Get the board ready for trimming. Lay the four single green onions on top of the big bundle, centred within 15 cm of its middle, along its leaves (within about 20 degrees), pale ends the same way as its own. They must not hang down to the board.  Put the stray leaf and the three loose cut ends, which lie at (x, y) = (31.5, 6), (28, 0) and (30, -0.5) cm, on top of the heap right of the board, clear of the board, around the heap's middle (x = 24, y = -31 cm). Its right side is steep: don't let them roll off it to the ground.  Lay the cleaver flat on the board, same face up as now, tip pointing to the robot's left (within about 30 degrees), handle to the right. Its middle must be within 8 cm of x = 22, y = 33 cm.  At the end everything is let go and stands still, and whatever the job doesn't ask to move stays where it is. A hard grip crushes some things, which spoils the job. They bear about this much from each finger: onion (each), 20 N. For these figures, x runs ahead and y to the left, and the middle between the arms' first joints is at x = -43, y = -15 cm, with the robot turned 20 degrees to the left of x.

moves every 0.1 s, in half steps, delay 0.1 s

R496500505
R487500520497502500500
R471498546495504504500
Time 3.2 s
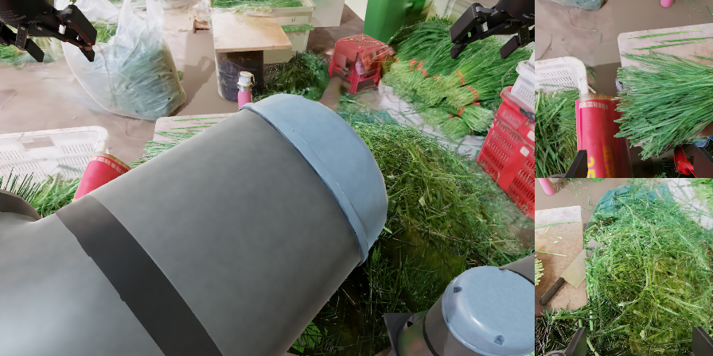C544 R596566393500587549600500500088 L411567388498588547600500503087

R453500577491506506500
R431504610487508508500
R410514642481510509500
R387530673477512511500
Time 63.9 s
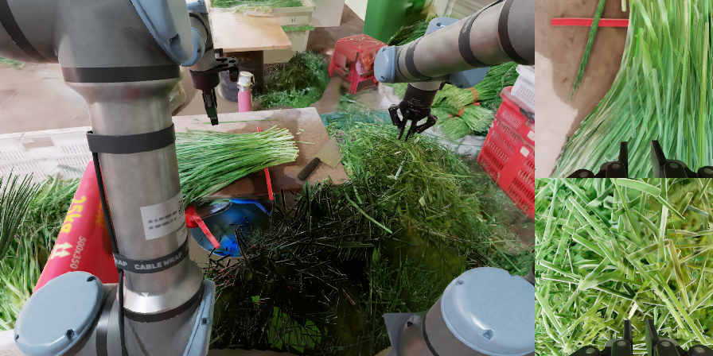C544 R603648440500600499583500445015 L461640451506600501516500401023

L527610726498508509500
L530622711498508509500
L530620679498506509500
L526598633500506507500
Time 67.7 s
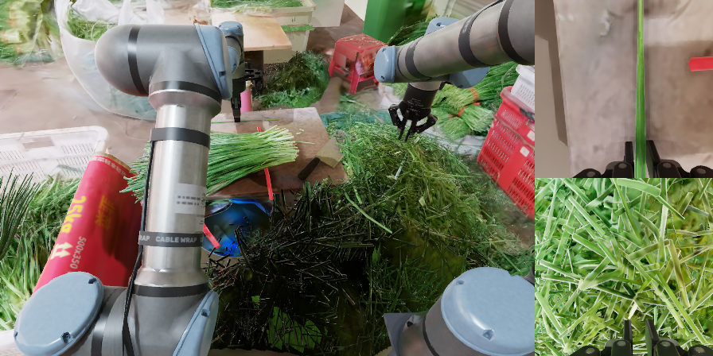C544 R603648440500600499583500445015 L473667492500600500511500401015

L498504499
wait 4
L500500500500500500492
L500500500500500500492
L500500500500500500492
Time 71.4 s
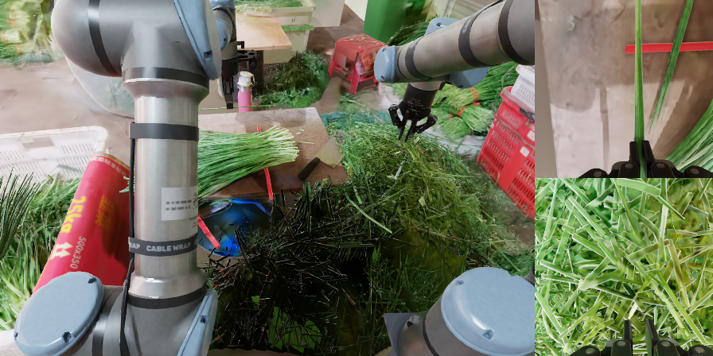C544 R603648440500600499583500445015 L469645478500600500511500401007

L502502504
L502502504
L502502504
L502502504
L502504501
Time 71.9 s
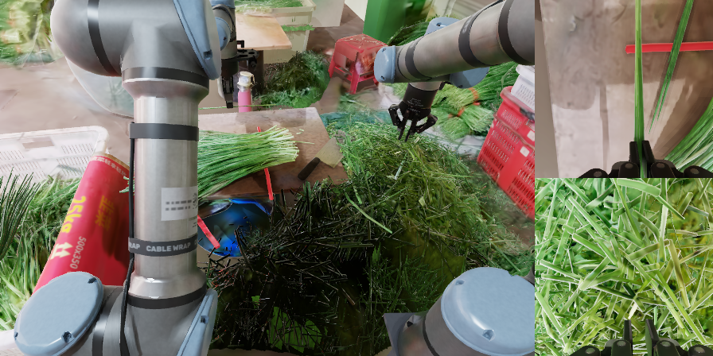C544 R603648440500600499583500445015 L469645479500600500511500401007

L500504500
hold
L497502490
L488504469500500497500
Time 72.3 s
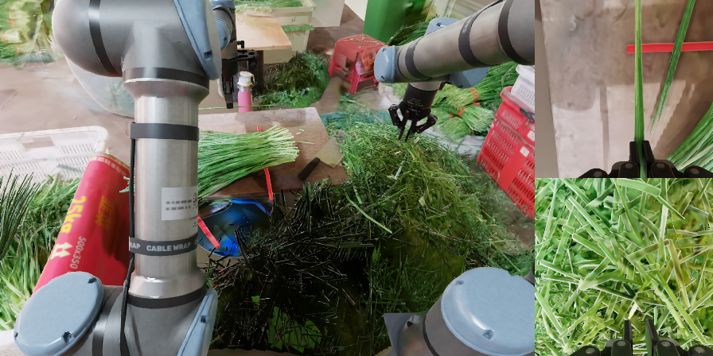C544 R603648440500600499583500445015 L469645479500600500511500401007

L475508437501498496500
L461508399502496494500
L450514363502494491500
L446520331502492491500
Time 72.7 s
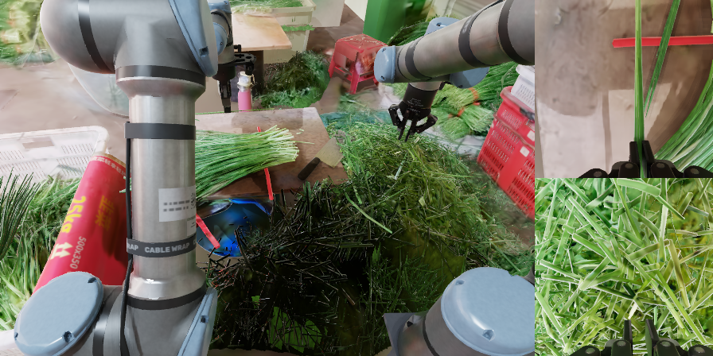C544 R603648440500600499583500445015 L467647472501600500512500401007

L448526312503492490500
L454528307503492490500
L462528323503494492500
L473524358502494494500
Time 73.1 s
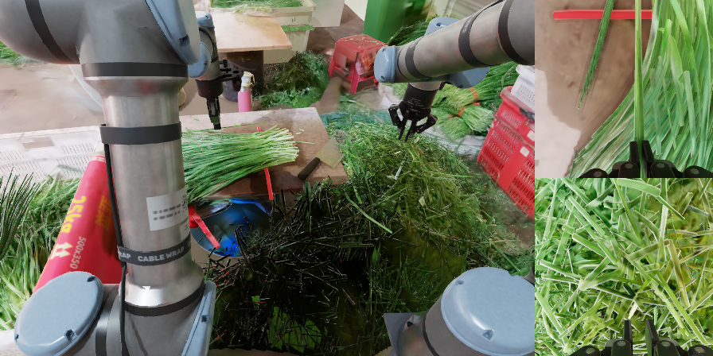C544 R603648440500600499583500445015 L461650452505600500515499401007

L484516404
L490508443
L495502469
L496500485
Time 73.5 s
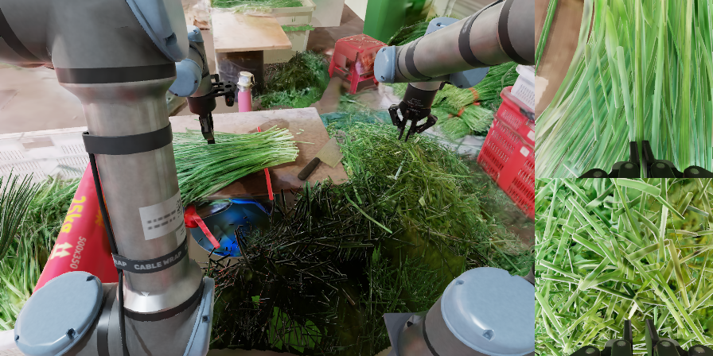C544 R603648440500600499583500445015 L458652438507600501517500401007

L498498493
L498496496
hold
hold
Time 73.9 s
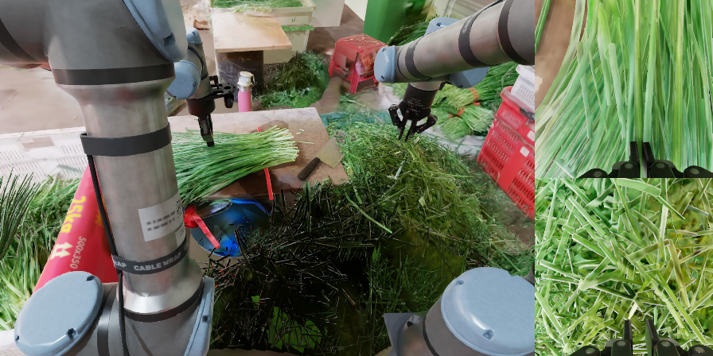C544 R603648440500600499583500445015 L458652437507600501517500402007

hold
hold
hold
L502502501500500500509
L502502501500500500509
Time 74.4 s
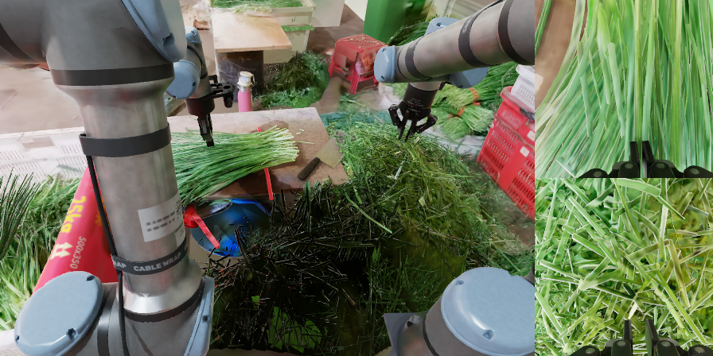C544 R603648440500600499583500445015 L458652436507600501517500402007

L502482501500500500509
L502462501500500500509
L523438509
L547418517
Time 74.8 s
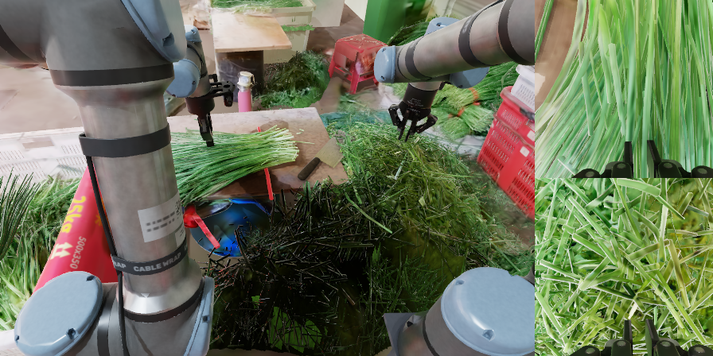C544 R603648440500600499583500445015 L458650437507600501517500402016

L556420519500500500509
L559430518500500500509
L542450514500500500509
L528468509500500500509
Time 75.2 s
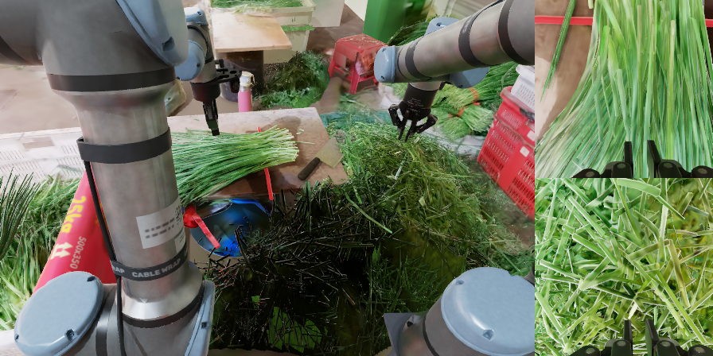C544 R603648440500600499583500445015 L463642439507600501517500402018

L516482505
L509490502
L504494501
L503496500
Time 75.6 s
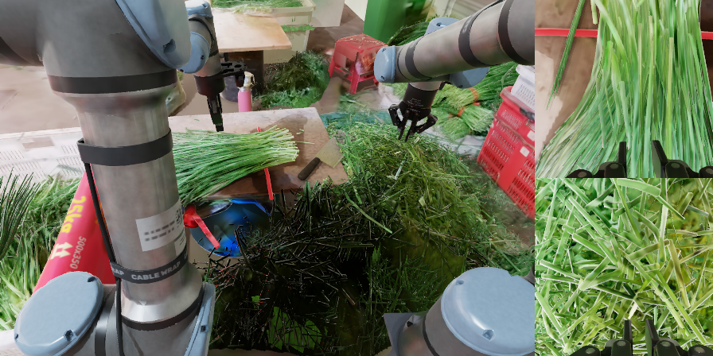C544 R603648440500600499583500445015 L466639440507600501518500402025

hold
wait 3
L508502509500504500500
L539504531499510502500
L588508563499518504500
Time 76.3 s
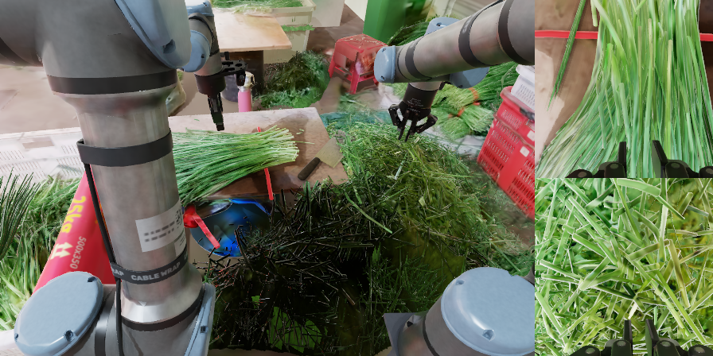C544 R603648440500600499583500445015 L467638440507600501517500401025

L645518593498528506500
L701528612498536509500
L749540614498542509500
L705536587500534507500
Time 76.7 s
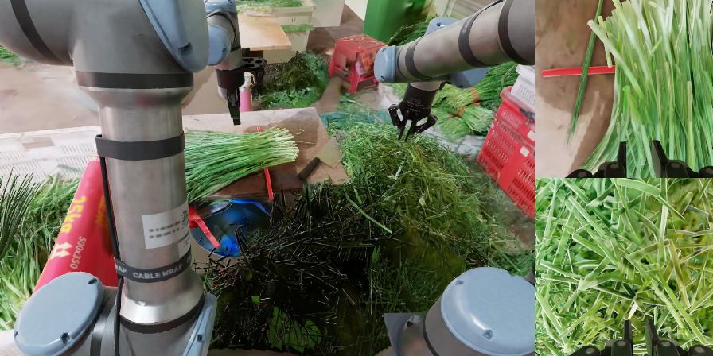C544 R603648440500600499583500445015 L481639450505600500507500400025

L722546573500534507500
L724552554500532507500
L719554540500532507500
L684548527501526506500
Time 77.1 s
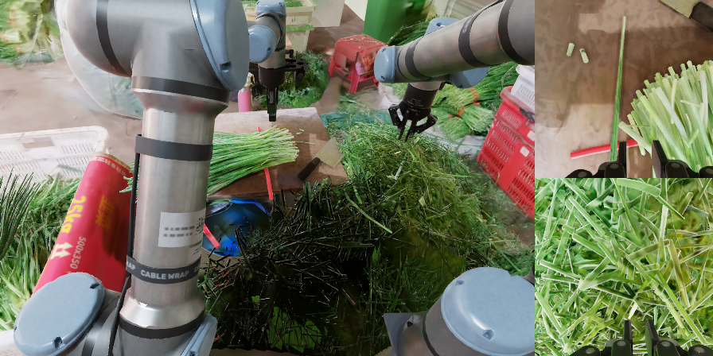C544 R603648440500600499583500445015 L508644460502600500492500400025

L628536515499518504500
L577526507500510503500
L540516503499506502500
L519510501
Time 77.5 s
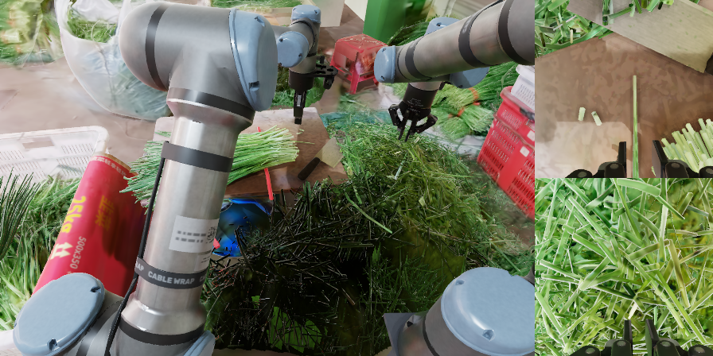C544 R603648440500600499583500445015 L526648462500600500483500401025

L508508499
L503506500
L501506498
L500504500
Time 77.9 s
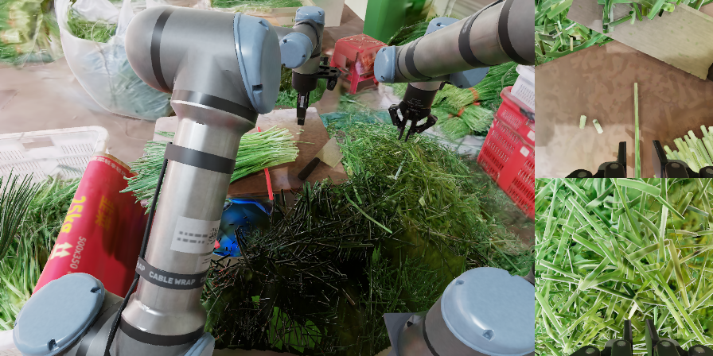C544 R603648440500600499583500445015 L528648462500600500482500402025

hold
hold
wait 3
L501510498502498501492
L505522496502498501492
